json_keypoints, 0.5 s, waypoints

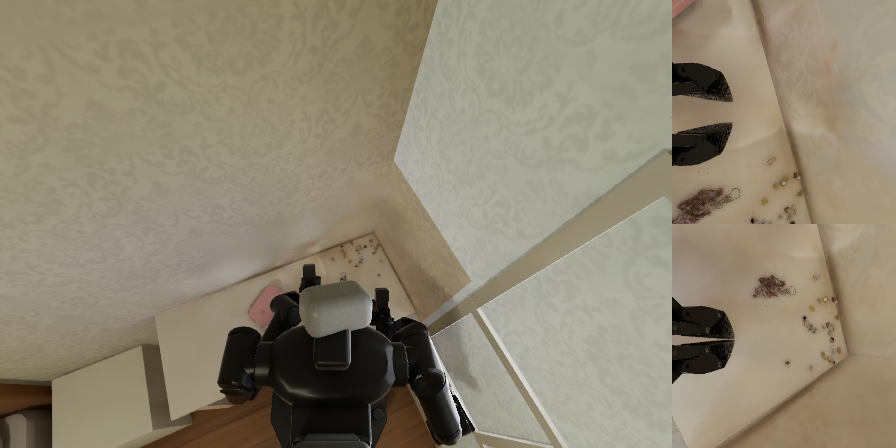R 289 -179 81, 61 4 -79, 6 -100 0, 0. L 396 85 66, 67 4 -75, 6 -100 1, 25. Camera -84 9 1430, 48 -2 -88, 0 -100 2
{"right": {"points": [215.5, -182.9, 175.7, 288.2, -168.7, 80.7, 289.4, -188.7, 80.7]}, "left": {"points": [316.1, 80.3, 155.9, 397.3, 61.9, 66.5, 394.6, 107.2, 66.3]}}

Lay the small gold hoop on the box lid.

{"right": {"points": [215.5, -182.9, 175.7, 288.2, -168.8, 80.7, 289.4, -188.7, 80.8]}, "left": {"points": [408.1, -28.7, 133.1, 491.0, -37.9, 43.7, 483.1, 8.4, 44.0]}}
